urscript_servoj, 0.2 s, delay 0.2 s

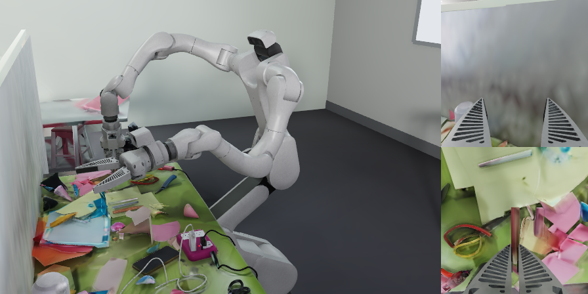R joints 43 -20 -146 -78 61 -39 49, 414 -252 76, -2 -14 -99, 98 -18 0, 10. L joints 55 2 -14 -116 -3 48 -1, 609 391 329, 98 19 -11, 20 -98 8, 119. Base. Camera 741 1530 821, -40 -85 -34, -91 42 0
servoj([0.7433, -0.3557, -2.5432, -1.3542, 1.0621, -0.6855, 0.8472]) # right
rq_move(233) # right
servoj([0.9626, 0.0304, -0.2501, -2.0319, -0.0577, 0.8310, -0.0101]) # left
rq_move(3) # left
set_base([0.000, 0.000, 0.0000])

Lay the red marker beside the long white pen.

servoj([0.8241, -0.3484, -2.5764, -1.4518, 0.9144, -0.4977, 0.8848]) # right
rq_move(255) # right
